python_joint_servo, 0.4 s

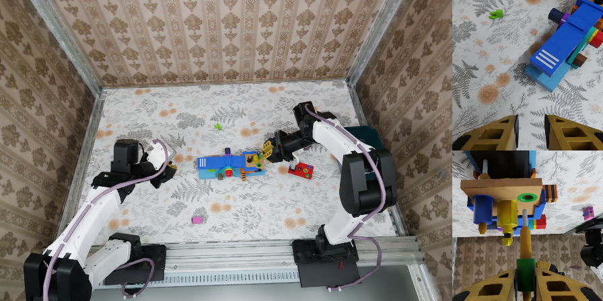R joints 6 97 66 -51 -51 101, 295 -129 140, -4 78 -63, -100 -3 2, 13. L joints -13 58 36 -26 28 28, 261 179 150, 50 -56 -67, -74 -67 0, 21. Camera -138 -9 939, 49 1 -87, -3 -100 -2
right.servo_j([0.110, 1.698, 1.158, -0.899, -0.897, 1.764])
right.gripper.move(0.013)
left.servo_j([-0.228, 1.015, 0.636, -0.458, 0.480, 0.482])
left.gripper.move(0.021)

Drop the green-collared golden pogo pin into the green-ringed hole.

right.servo_j([0.112, 1.697, 1.148, -0.896, -0.913, 1.773])
right.gripper.move(0.000)
left.gripper.move(0.020)
